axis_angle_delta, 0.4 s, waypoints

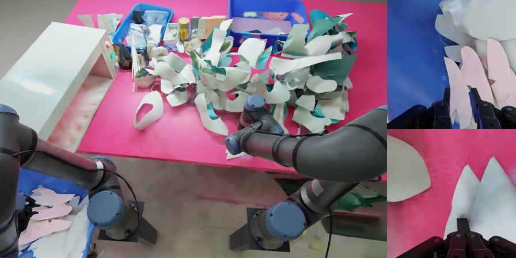R 408 -213 14, 0 0 -100, -97 24 0, 0. L 28 711 -37, 34 -6 -94, -93 14 -34, 26. Camera -140 3 1012, 51 2 -86, 6 -100 1

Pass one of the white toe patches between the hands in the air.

right position: -1.4 0.4 0.0; rotation: -0.01 0.06 1.00 4.9; gripper: 0.0
left position: 0.0 0.0 0.0; gripper: 2.6
